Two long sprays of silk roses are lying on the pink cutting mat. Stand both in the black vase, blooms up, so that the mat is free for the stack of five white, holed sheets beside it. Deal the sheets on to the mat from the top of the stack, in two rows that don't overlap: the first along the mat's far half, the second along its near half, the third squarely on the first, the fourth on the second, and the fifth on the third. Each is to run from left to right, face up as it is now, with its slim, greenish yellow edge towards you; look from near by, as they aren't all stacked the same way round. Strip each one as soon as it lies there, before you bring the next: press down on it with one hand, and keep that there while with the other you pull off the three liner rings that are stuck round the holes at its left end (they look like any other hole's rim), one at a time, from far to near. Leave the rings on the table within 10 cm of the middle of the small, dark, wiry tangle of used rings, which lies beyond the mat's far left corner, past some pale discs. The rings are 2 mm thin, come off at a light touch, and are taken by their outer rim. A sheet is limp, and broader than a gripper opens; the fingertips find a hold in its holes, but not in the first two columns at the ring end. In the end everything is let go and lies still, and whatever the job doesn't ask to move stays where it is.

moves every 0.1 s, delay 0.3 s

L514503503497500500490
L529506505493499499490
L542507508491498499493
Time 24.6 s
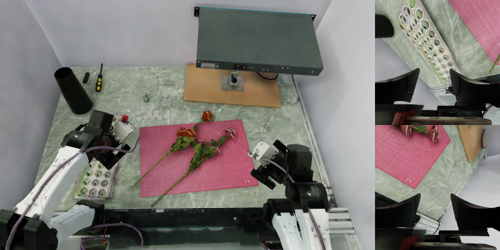C558 R579710340482570570561452563086 L428712350494589545573535441086

L533499510495496498500
L532498511496494498490
L533495511496493498490
L541498512494494498492
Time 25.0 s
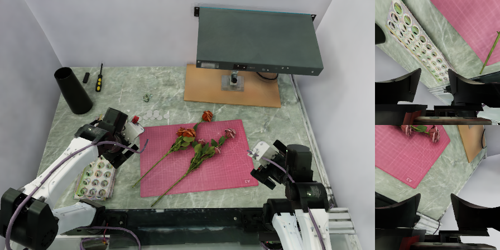C558 R579710340482570570561452563086 L437716351496593536570528435076

L534500509494495499500
L532500506494494498489
L535499506493494498490
L544500508492495497493
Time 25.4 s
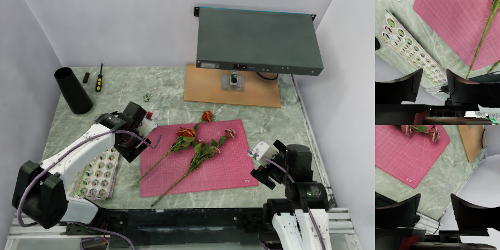C558 R579710340482570570561452563086 L448718354496596529572523434067

L536501506493496498500
L535502503492496498490
L536501503491495498490
L544501505489496497492
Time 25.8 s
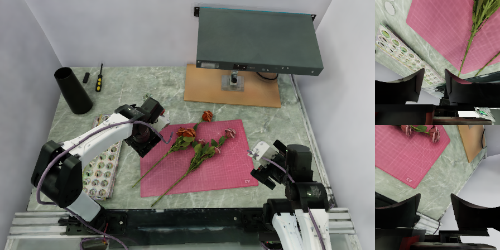C558 R579710340482570570561452563086 L459720358495597523574519435057

L537501502491497497500
L532501499491497498489
L527499498491496499490
L529498500492497499493
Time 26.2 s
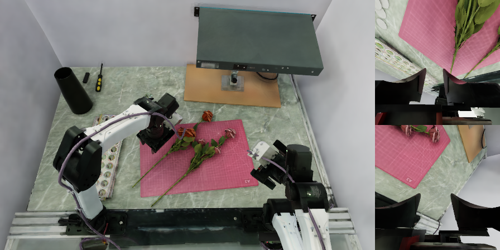C558 R579710340482570570561452563086 L472722362496599514575512435047

L526500499492497499500
L520500496493498499500
L515498495494498499500
L513497496495498499500
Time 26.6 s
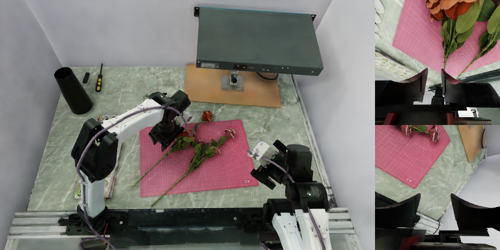C558 R579710340482570570561452563086 L479723363497600508577508436037

L512496497495498499500
L512497497496499499500
L512497497496499500500
L512498496496499500500
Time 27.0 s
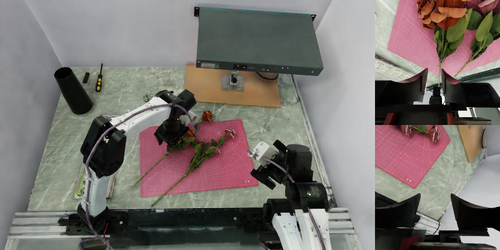C558 R579710340482570570561452563086 L484725364498600504578504437037

L511497497496499500500
L507497496497499500500
L504496496497499500500
L503495495
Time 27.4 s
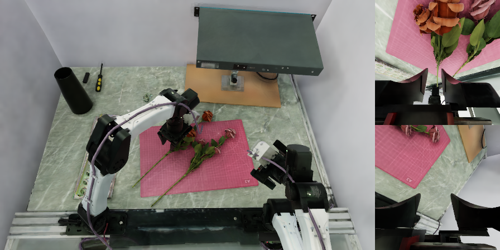C558 R579710340482570570561452563086 L487725364498600502578503437037

L503495496
L503496496
L503496497
L503497497
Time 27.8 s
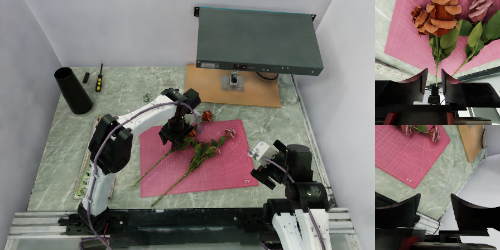C558 R579710340482570570561452563086 L487725364498600501578502437037

L502498498
L501499498
hold
hold
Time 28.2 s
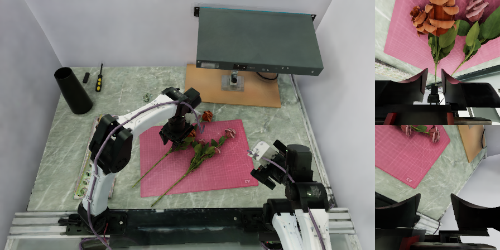C558 R579710340482570570561452563086 L488724364498600500578501438037

hold
hold
hold
L500509501
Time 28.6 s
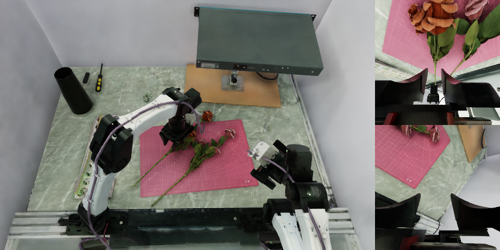C558 R579710340482570570561452563086 L488724363498600499578501438037

L500519501500502500500
L500519500
L498524499
L498525499
L498522499
L499521499
L499519500
